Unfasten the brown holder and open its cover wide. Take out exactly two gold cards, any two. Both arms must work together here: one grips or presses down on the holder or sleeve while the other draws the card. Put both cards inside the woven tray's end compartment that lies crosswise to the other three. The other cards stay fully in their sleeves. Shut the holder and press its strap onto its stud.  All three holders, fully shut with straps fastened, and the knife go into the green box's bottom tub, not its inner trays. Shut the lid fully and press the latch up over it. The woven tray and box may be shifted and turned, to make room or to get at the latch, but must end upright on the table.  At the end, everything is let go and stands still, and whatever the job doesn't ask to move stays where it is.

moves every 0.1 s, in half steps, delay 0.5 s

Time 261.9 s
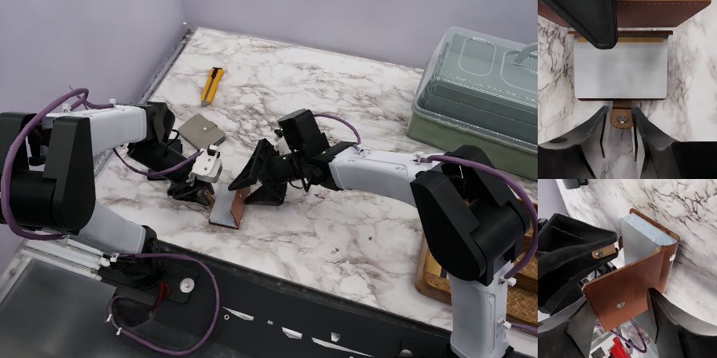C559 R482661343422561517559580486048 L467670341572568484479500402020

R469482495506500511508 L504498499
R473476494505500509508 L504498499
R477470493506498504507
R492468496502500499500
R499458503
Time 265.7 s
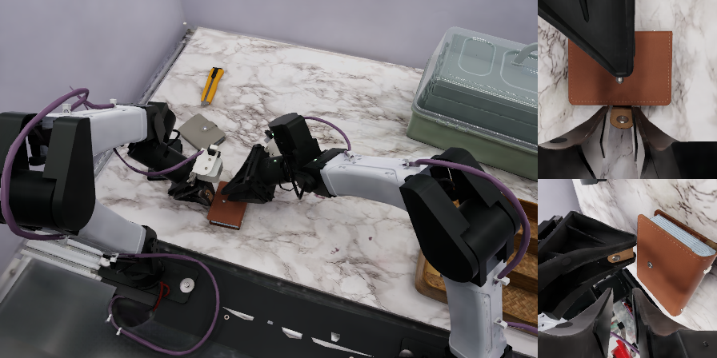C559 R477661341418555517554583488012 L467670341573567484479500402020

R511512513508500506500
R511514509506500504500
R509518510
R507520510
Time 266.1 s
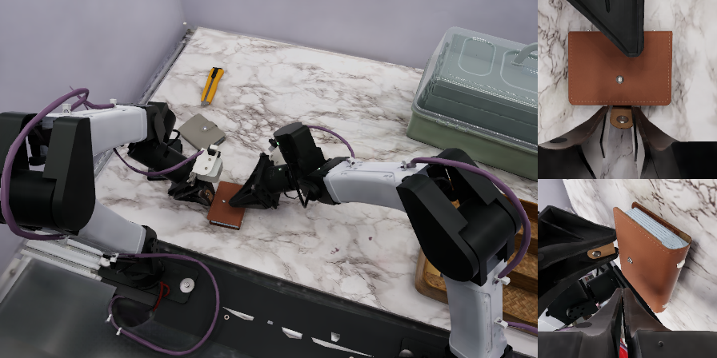C559 R479664340418555516553584487000 L467670341573567484479500402020

R506518513
R506520513
R507522510
R507520510
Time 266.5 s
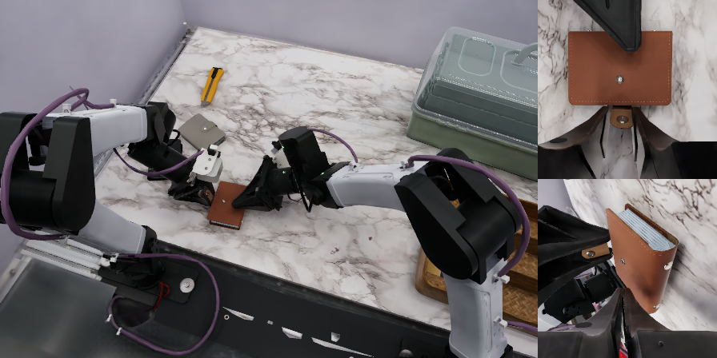C559 R480666340417553517551585488000 L467670341573567484479500402020

R507516510
R508510512
R507510510
R507510510
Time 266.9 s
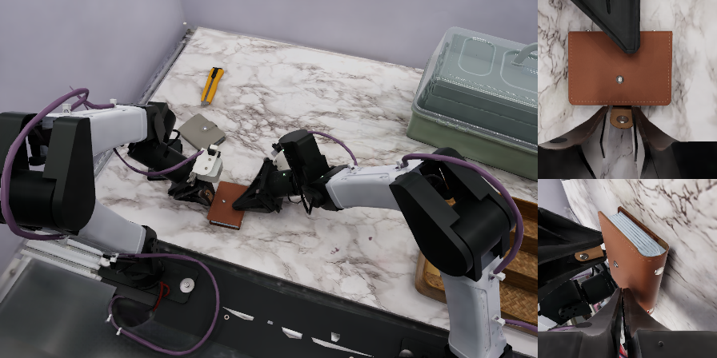C559 R480668340416552517551585488000 L467670341573567484479500402020

R507510510
R507510510
R507510510
R507510508
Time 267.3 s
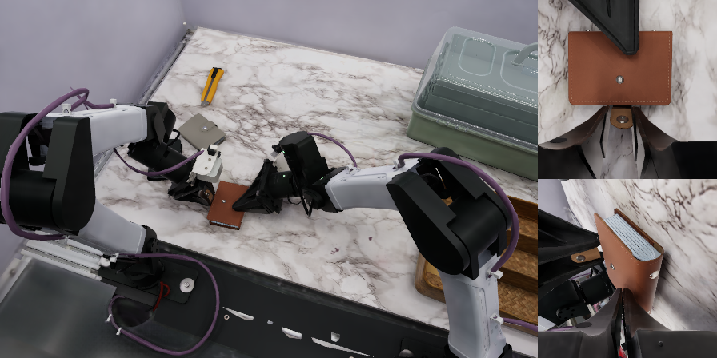C559 R480669340416551517550586489000 L467670341573567484479500402020

R506510506
R504510505
R504510505
R505508503 L498500501500500500514
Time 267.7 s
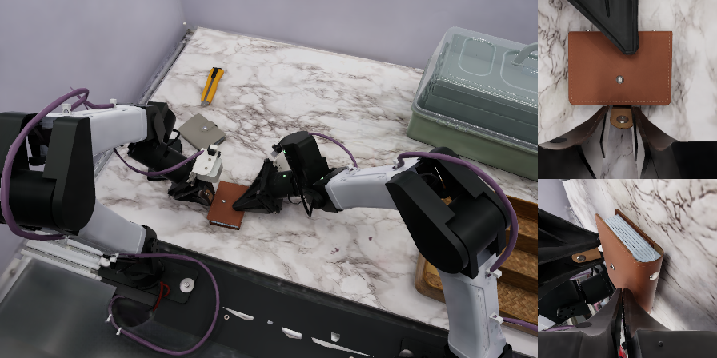C559 R480669340415551517549586489000 L467670341573567484479500402020

R503508503 L498500501500500500514
R503508503 L500500500500500500513
R503508503
R503508503
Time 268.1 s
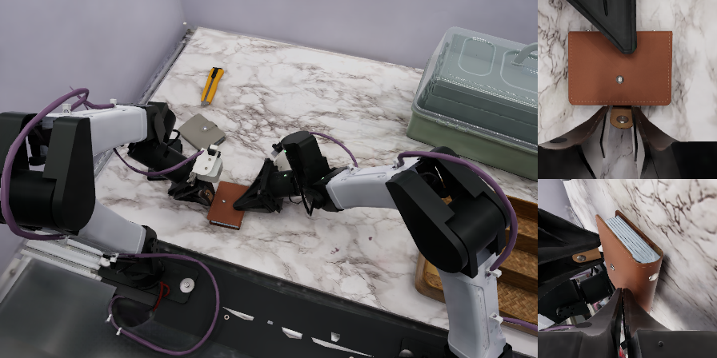C559 R480669340415550517549587490000 L467670341573567484479500402020

R503508503
R503508503
R503508503
R503508503
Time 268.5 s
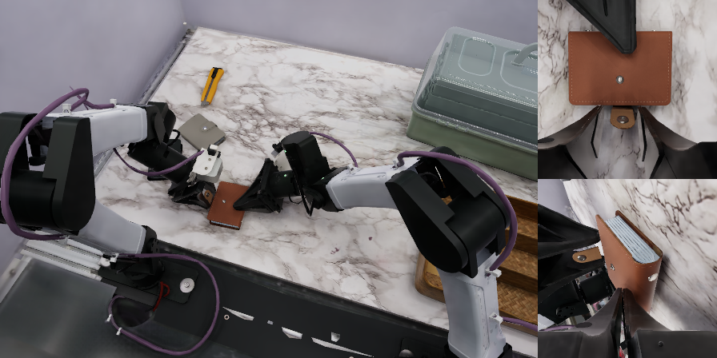C559 R480669340415550517549587490000 L467670341573567484479500402033

R503508503 L482502504499496498500
R503508503 L470502505498492494500
R503508503 L463502508498490492500
R503508503 L472502503498494492500
R503508503 L482500502499498492500
R503508503 L485498501499500492500
R503508503 L484498503499498492500
R503506503 L484498503497498490500
R503506503 L486498502497498490500
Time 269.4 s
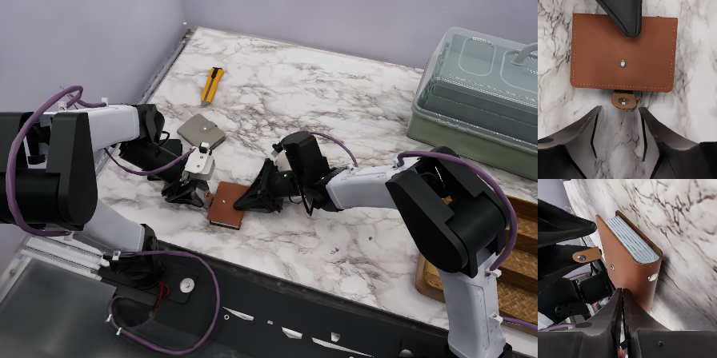C559 R480669340415550517549587490000 L462670342574566488485499401033

R503506503 L486498502497498490500
R503506503 L490498501498498492500
R503508503 L496496499498498492500
R503508503 L501496497498500494500
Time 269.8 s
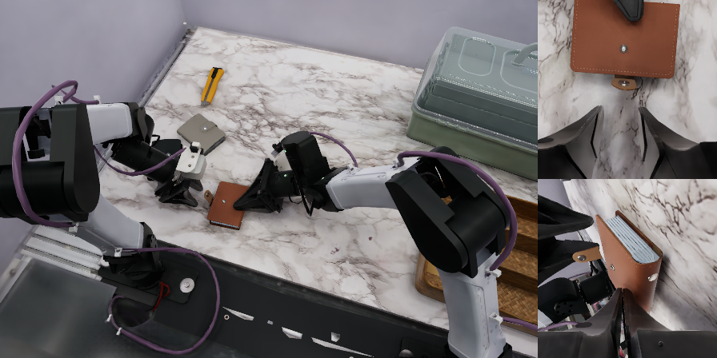C559 R480669340415550517549587490000 L459671343575565490486500401033

R503506503 L503496497498500494500
R503506503 L503498497498500494500
R503506503 L504498499496498495500
R503506503 L504498499496498495500
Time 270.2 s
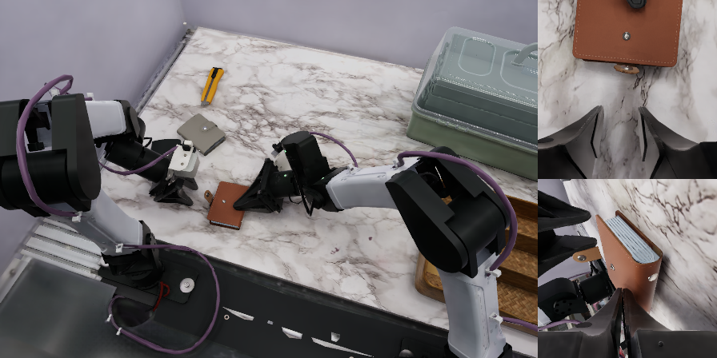C559 R480669340415550517549587490000 L456671343576564490487500401033

R503506503 L504498499
R503506503
R503506503
R503506503 L500500500500500500466
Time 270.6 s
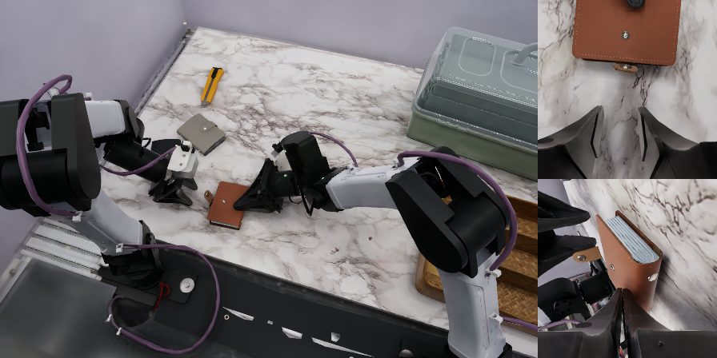C559 R480669340415550517549587490000 L456671343577563490487501401033

R503506503 L500500500500500500466
R503506503 L498500501500500500477
R503506503
R503506503
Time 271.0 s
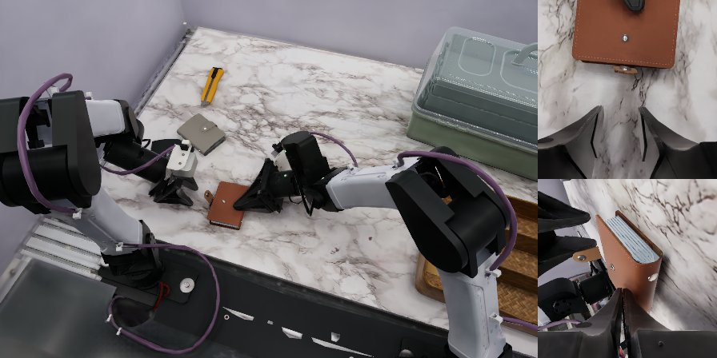C559 R480669340415550517549587490000 L457670343578562490487499401033

R503506503
R503506503
R503506503
R503506503 L515492495500508500500
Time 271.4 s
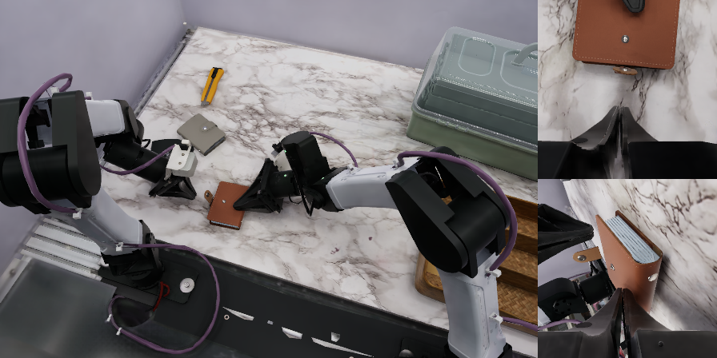C559 R480669340415550517549587490000 L457670343578562490488500401000

R503506503 L529484491501516502500
R503506503 L541474489501518504500
R503506503 L548468487502518506500
R503506503 L548470487501508510500
R503506503 L548474487502500512500
R503506503 L547488489501496516500
R503506503 L545502496504492520500
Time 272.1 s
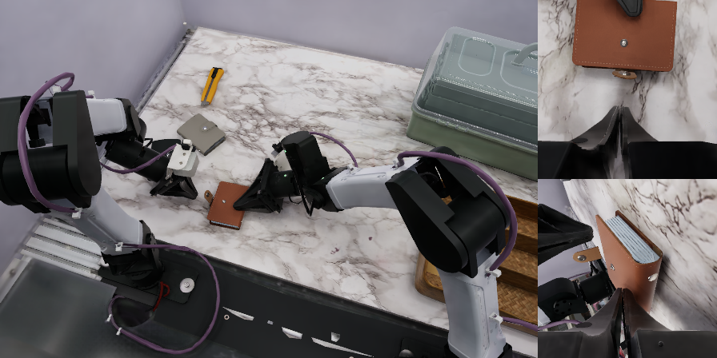C559 R480669340415550517549587490000 L459670343578562486483500401000

R503506503 L529512499502490518500
R503506501 L523522499502490520500
R503506503 L517524501504488520500
R503506503 L514526498504492520500
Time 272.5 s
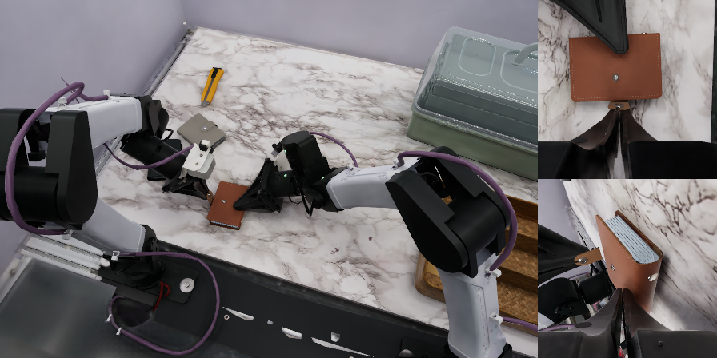C559 R480669340415550517549587490000 L467665340574564480474500403000

R503506503 L506526500505492515500
R503506501 L498528507506492511500
R503508503 L492532509507492508500
R503506503 L492534509507494508500
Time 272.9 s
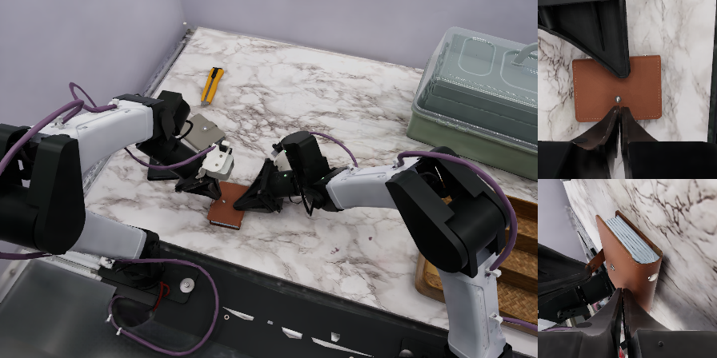C559 R480669340415550517549587490000 L474664339569570481474499403000

R503506503 L494534508506496506500
R503506503 L494534508506498506500
R503506503 L494532506506498506500
R503506503 L494526506506498506500
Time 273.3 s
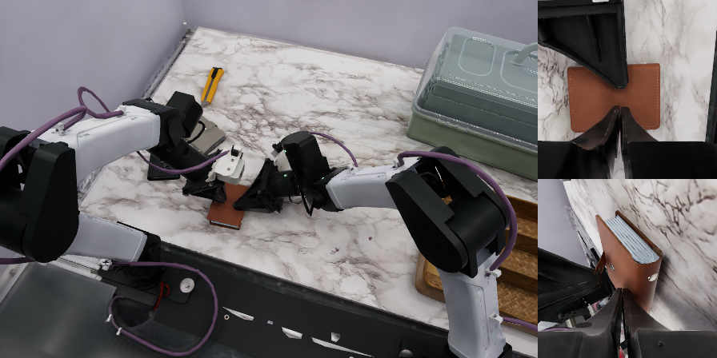C559 R480669340415550517549587490000 L475666338567572481476497403000

R503506503 L494522506506498506500
R503506503 L494518506506498506500
R503506503 L493518504506498506500
R503506503 L493518504504498507500
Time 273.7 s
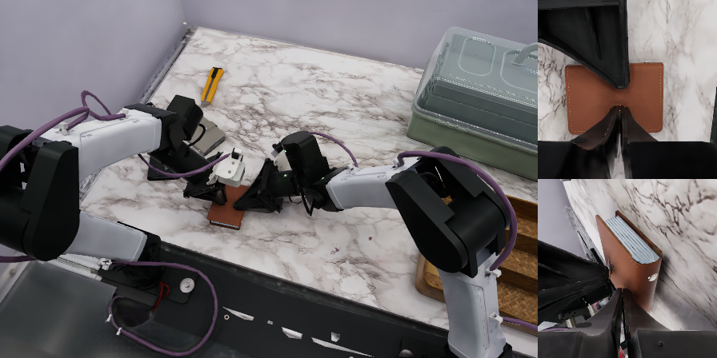C559 R480669340415550517549587490000 L475668338567572482477497403000

R503506503 L493516504504498507500
R503506501 L493516504504498507500
R503506503 L492516502504500507500
R503506503 L492504502506500506500
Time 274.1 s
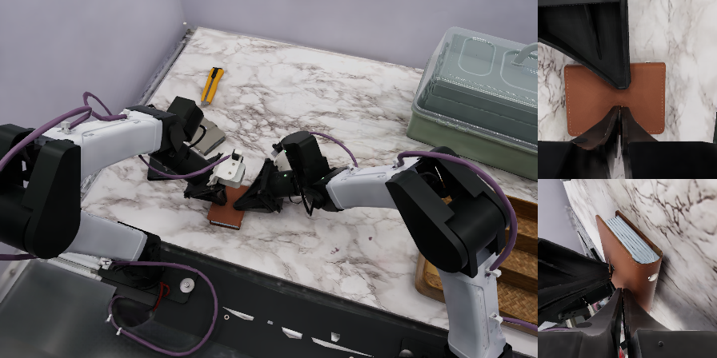C559 R480669340415550517549587490000 L475669338567572483477498403000

R503506501 L492492502506500506500
R503506503 L492478502506500506500
R503506503 L490464503504500507500
R503506503 L483448507504500507500
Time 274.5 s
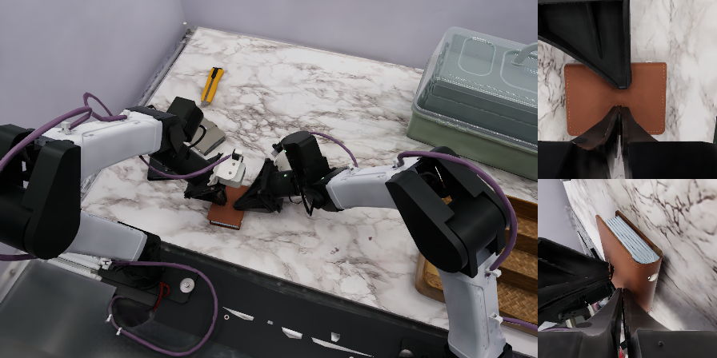C559 R480669340415550517549587490000 L475669338567572483478498403000

R503506501 L477434514507500508500
R503506501 L480448511507500508500
R503506501 L482466504504502507500
R503506503 L489484497502502506500
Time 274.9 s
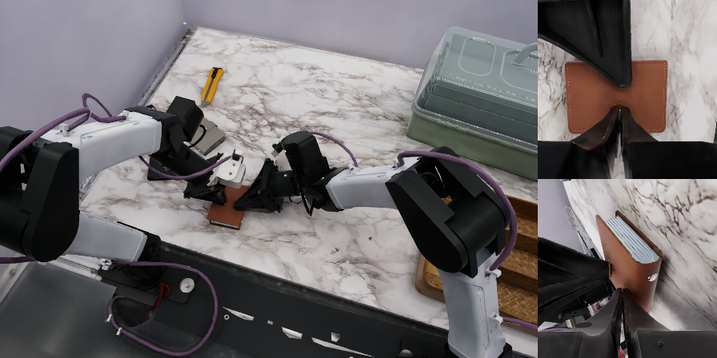C559 R480669340415550517549587490000 L474668338565574484478498403000

R503506501 L492488501
R503506503 L494488508507502502500
R503506503 L497488509506502500500
R503506503 L497488509506502500500
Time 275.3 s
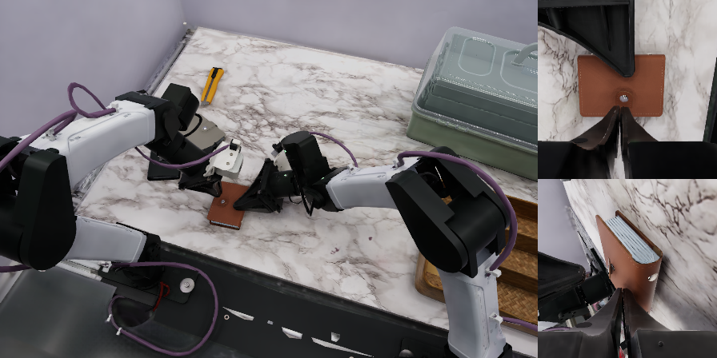C559 R480669340415550517549587490000 L473662339564576485478499402000

R503506501 L498490507
R503506501 L499494504
R503506503
R503506503
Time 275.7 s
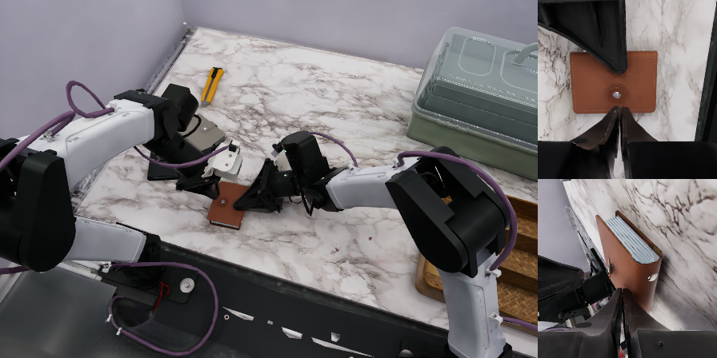C559 R480669340415550517549587490000 L472661338562577483477497403000

R503506501
R503506503
R503486503499502498540 L500476513497490499540
R503466503499502498540 L498452526495482497540
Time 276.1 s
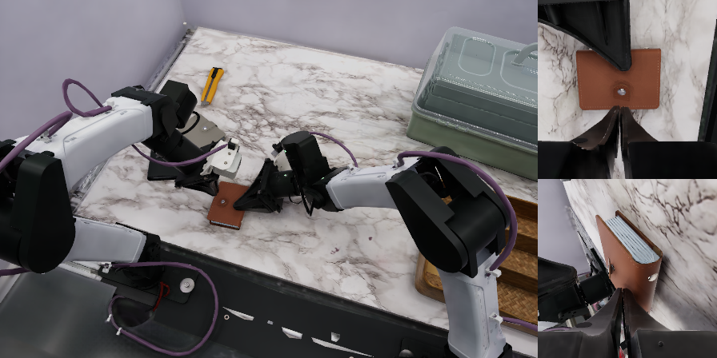C559 R480669340415550517549587490000 L472660339562577485477499403000

R520444498499504496539 L510458549488462495540
R546444487494508489509 L520478561479448492540
R570418477493506492505 L531504564467438490539
R582390467495504497500 L540510573463434484526
R573352479501504504500 L549500587468432479500
R559320495509508510500 L554492594472430473500
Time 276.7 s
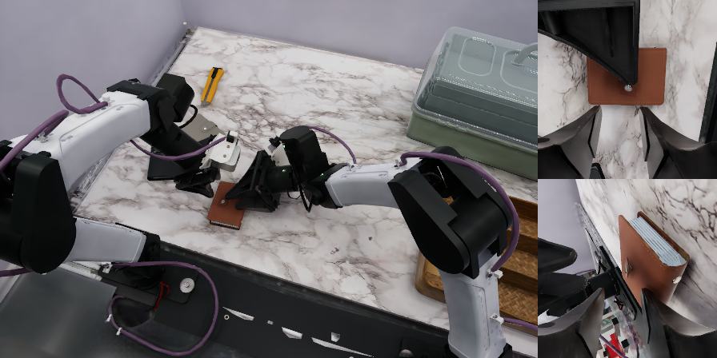C559 R479665341414547517547588493040 L471654344564577491483502402040

R560326531512520511500 L556488595471432467500
R570342561514532510500 L558486595470432466500
R581358587516544510500 L560482596469436462500
R590368595514550510500 L560478596468438460500
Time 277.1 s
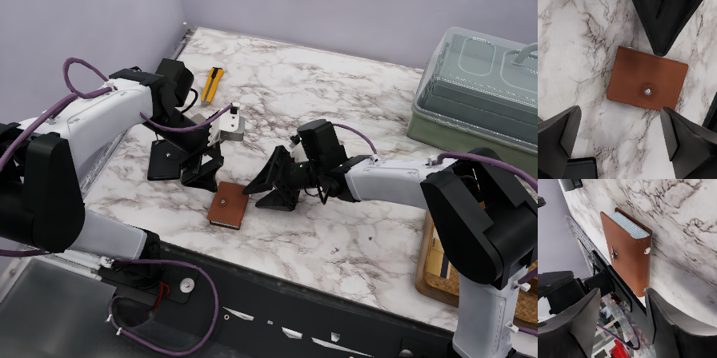C559 R491662342421557521555582484044 L473656351565576496507489401079

R596370589516554510500 L560472596467440456500
R600364583519554513500 L559468597466442454500
R609362576523556513500 L558464595466444452500
R612360573526556515500 L555462593465448450500
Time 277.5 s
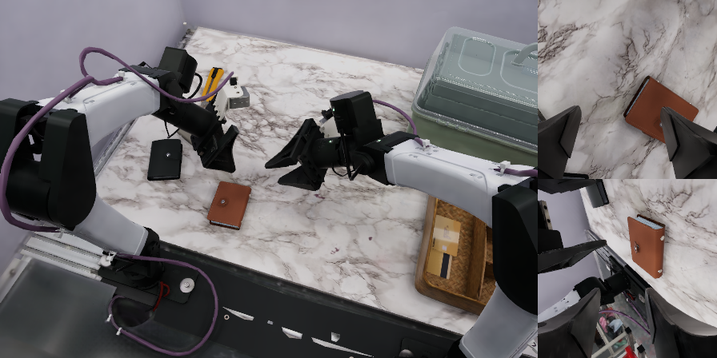C559 R506644352428558537554581478044 L479657364571570510540471413079

R616360572528556514500 L555458592466450448500
R616358574528556514500 L552456590466454446500
R620358566530556514500 L549452587465456444500
R623358557532556513500 L547446586465460444500
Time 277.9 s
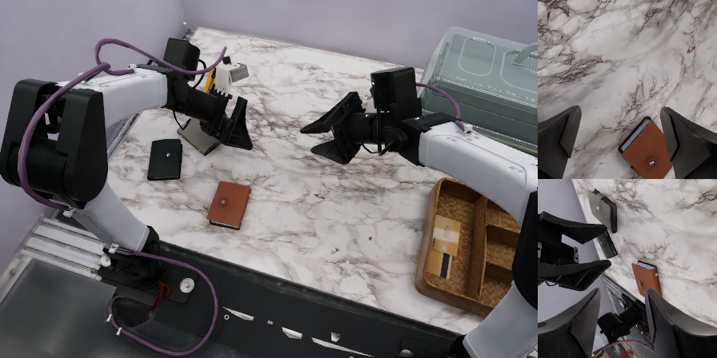C559 R526638366445560558548580463044 L484656376576562521558451435079

R630362538533556512500 L542442583464464442500
R634360526536556514500 L540440579464466440500
R636356519540558512500 L535438575463470438500
R640356516542558512500 L533440569461472439500
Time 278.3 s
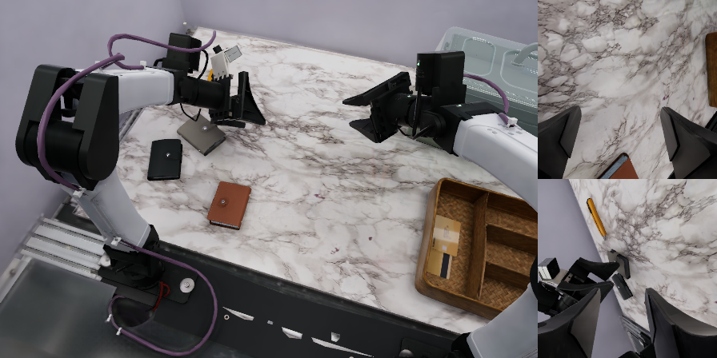C559 R548631378467558575537580454044 L490654387580552530560430461079

R638360512543558509500 L528436567463476438500
R638362510543556509500 L525434563463480438500
R640364499546556506500 L517444545476488451500
R641358488550556505500 L511454528489494466500
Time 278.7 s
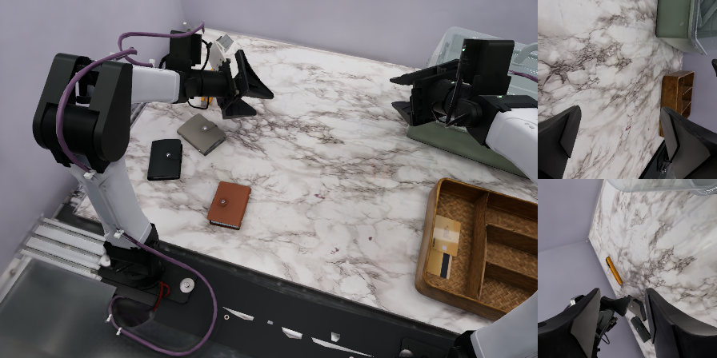C559 R573625383493555583523582448044 L494650397584540537546412489079

R642358477554558504500 L508464512500500479500
R656360468556564499500 L508472506506502487500
R657394472554562497500 L506480504508502491500
R628440480547550497500 L506484504508502493500
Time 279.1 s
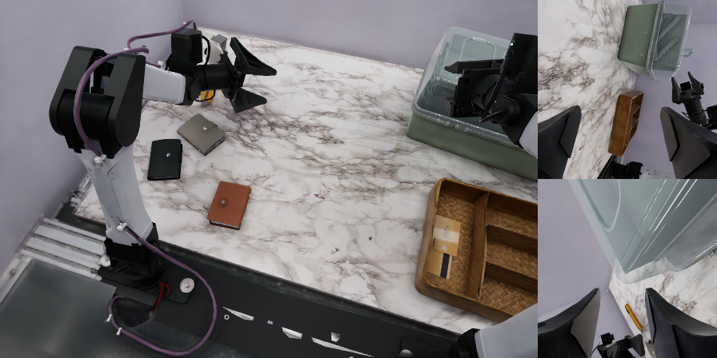C559 R595621384518552584509584446044 L496646405586529541526404512079

R573458512542526499500 L505488503509502495500
R543460543535508499500 L503492503508502498500
R516450549534498500500 L503496501
R498438539530494501500
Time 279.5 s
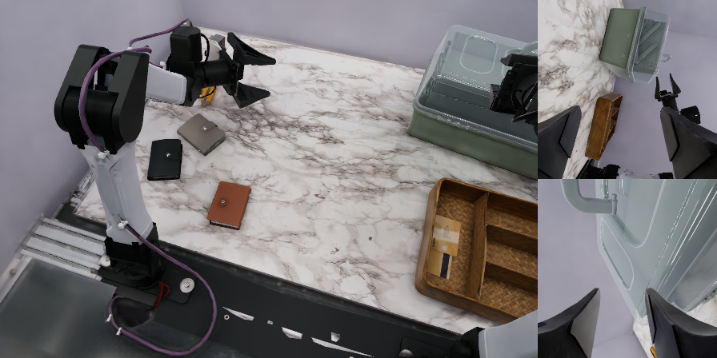C559 R623614379547542577493589456044 L497643407587523543517403518079

R482436523525492500500
R476434516523492501500
R476434516523492501500
R476434516523492501500
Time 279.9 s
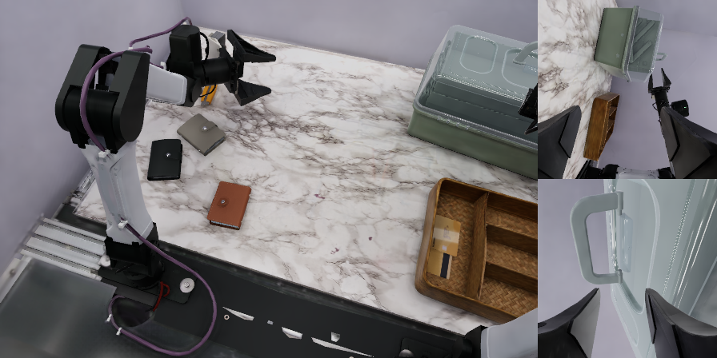C559 R636618380559536572489592463044 L498641407588520543515402515079

R478436516523492501500
R481440512521492500500
R483452507516492499500
R484464503510494499500
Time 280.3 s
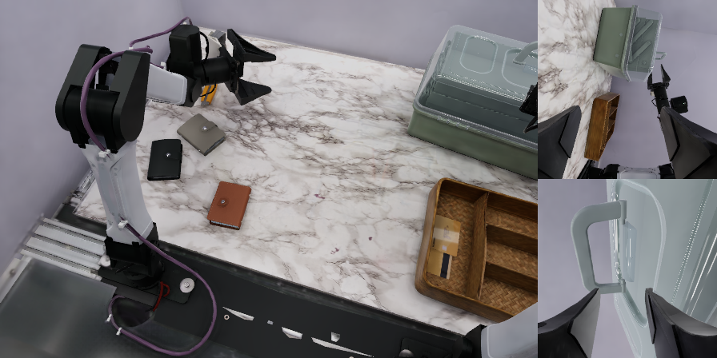C559 R637618380559535572489593464044 L498641408588519543515402514079

R487474500508496498500
R491480497
R497486497
hold
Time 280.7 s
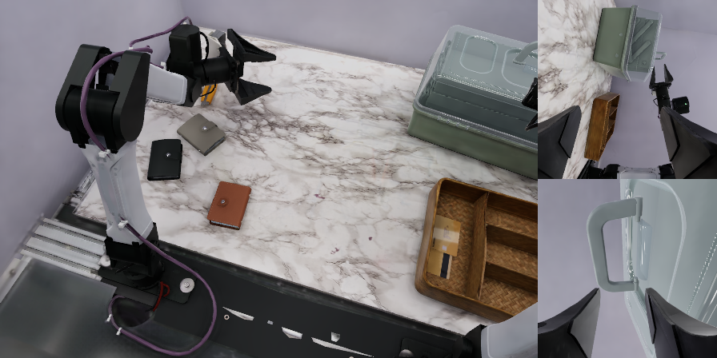C559 R637614382558531575488595470044 L498641408588519543515402514079

R501512497
R502516499
R502516499
R502514499
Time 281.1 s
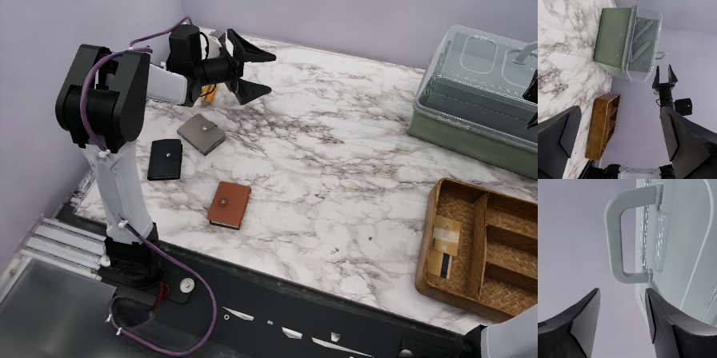C559 R635609382557526578490596475044 L498641408588519543515402514079

R502514499
R502514499
R500514500
R500514500
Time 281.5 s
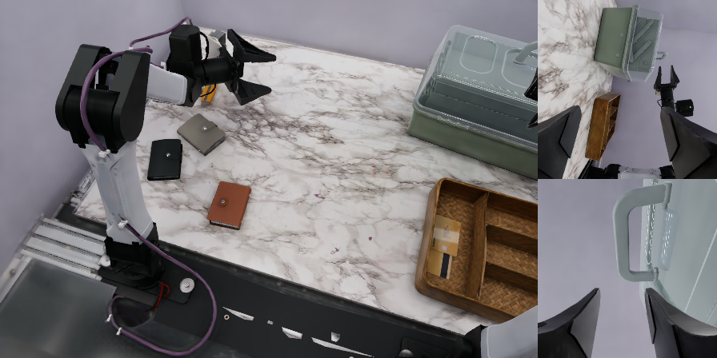C559 R635609382557526578490596475044 L498641407588520543515402514079

R500514500
R500514500
R500514500
R519518519
R536524534
R537522536
R541514541
R543498535
R540486533
R538490532
R532496527
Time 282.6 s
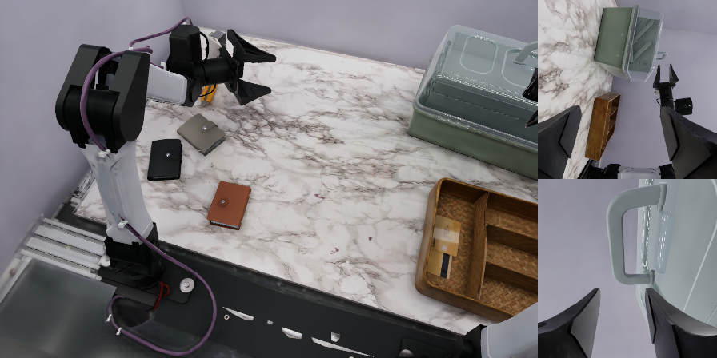C559 R636613386556529577489596472044 L498641407588520542515402514079

R529498526
R525494519
R524494515
R526494515
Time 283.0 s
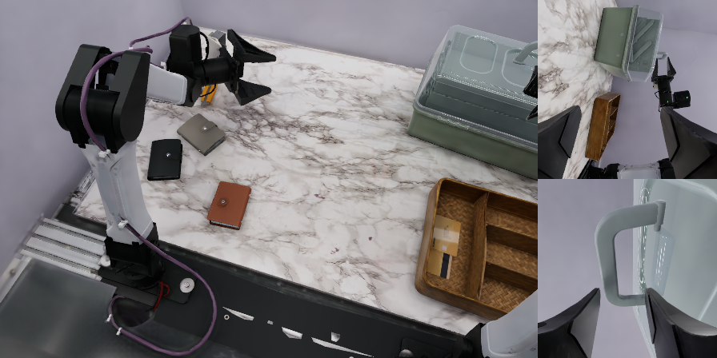C559 R641614390557529577489596473044 L498641407588520542515402514079

R526494517
R529496518
R526498517
R523496512
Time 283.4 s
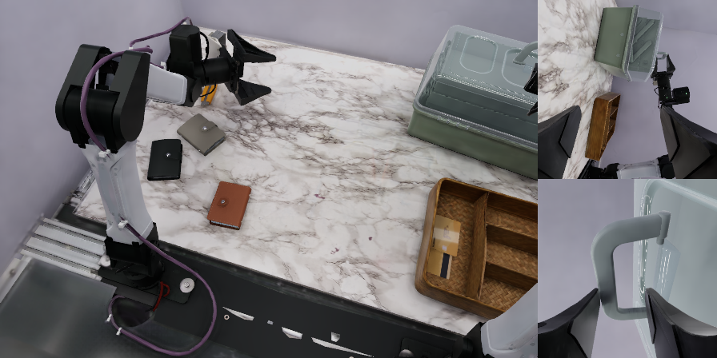C559 R642615393556529578489596472044 L498641407588520542515402514079

R518494509
R516494505
R516494505
R516496503
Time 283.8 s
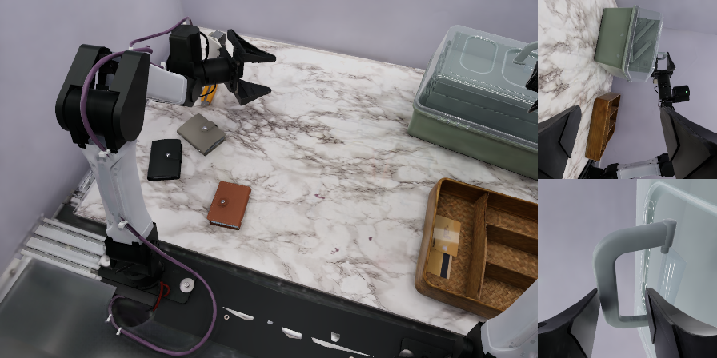C559 R644615395556528578490596473044 L498641408588520543515402514079

R516496503
R515498501
R511498501
R504500501
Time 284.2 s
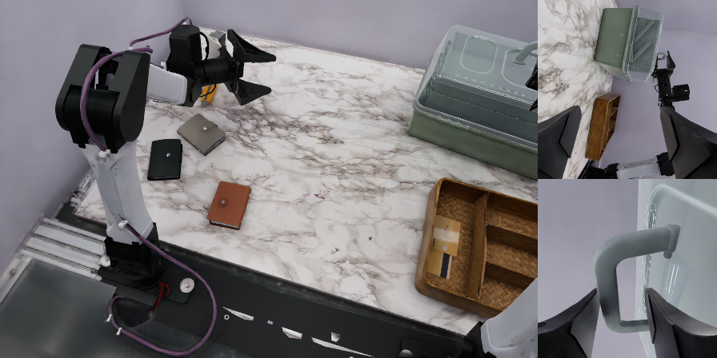C559 R644615395556528578490596473044 L497641408588520543515402514079

hold
hold
hold
R498500501500498500494
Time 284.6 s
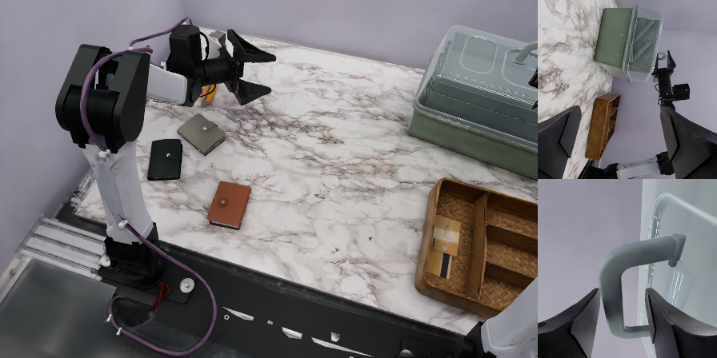C559 R646615396557527577490596474044 L497641408588520543515402514079

R498500501500498500494
R498500501500500500489
R500500500500500500489
R500500500500500500489
R500500500500500500489
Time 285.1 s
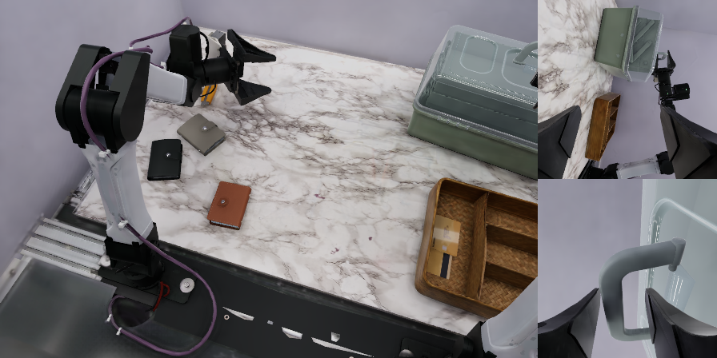C559 R646615396557528577490596474043 L497641408588520543515402514079

R500500500500500500489
R500502500500500500489
R499506498498500501489
R499506498498500501490
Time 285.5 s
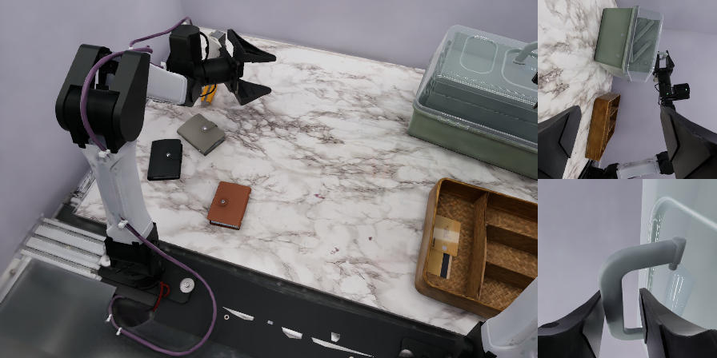C559 R646615396557528578490596473028 L497641408588520543515402514079

R499506498498500501494
R499506498498500501494
R499506498498500501494
R499506498498500501504
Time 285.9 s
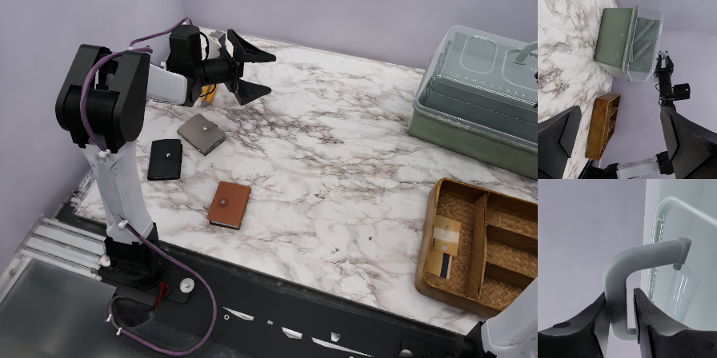C559 R646614396557527578490596474020 L497641408588520543515402514079

R499506498
R499506498
R499506498
R499506498
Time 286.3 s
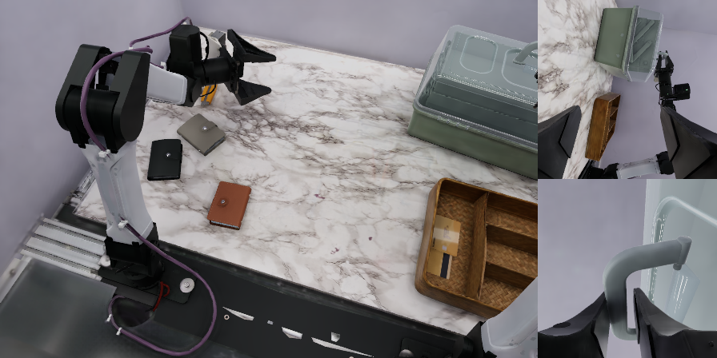C559 R646614396557527578490596474020 L497641408588520543515402514079

R499506498
R499506498
R499482498498500501490
R499458498
R499434498
R500412500
R488388502506496498490
R474366504513492494490
R446364507520482491490
R451364510528484489490
R459362511533486485490
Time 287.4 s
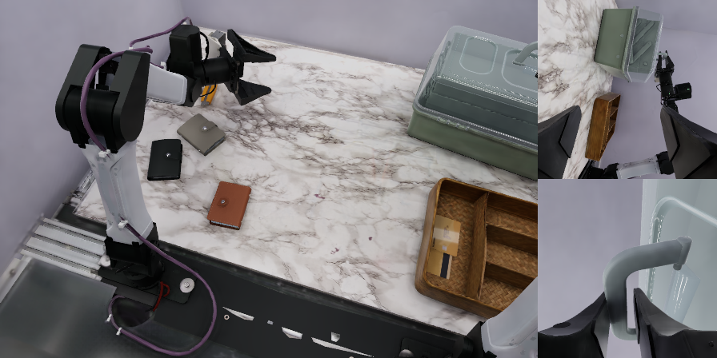C559 R646614396556532576488594469020 L498641408588520543515402514079

R460362513533486485490
R462360512533486485490
R461362510533486485490
R461360510533486485490
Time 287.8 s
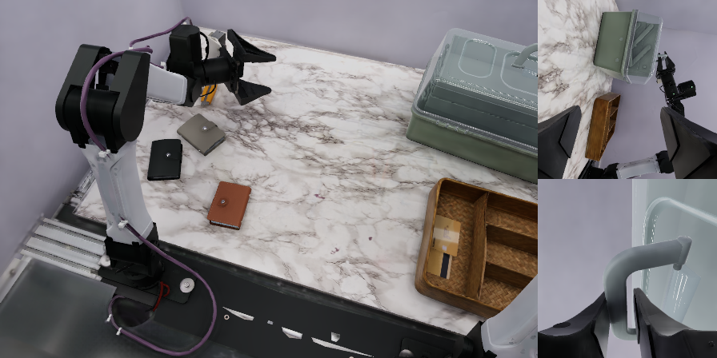C559 R646615395554543573483590460020 L498641408588520543515402514079

R462362512533488485490
R435364513534478487490
R446366509534482487490
R453368505536484488490
R456370500539486490490
R456366495541488491490
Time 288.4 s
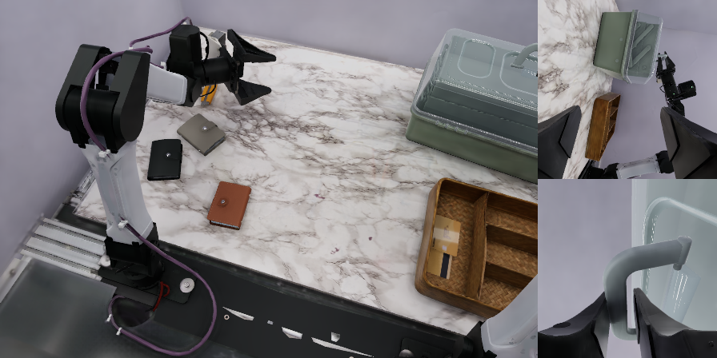C559 R644615396552543574484590458020 L498641408588520543515402514079

R466368492542492493490
R453368492544488494490
R442370496544482494490
R450370495545484496490
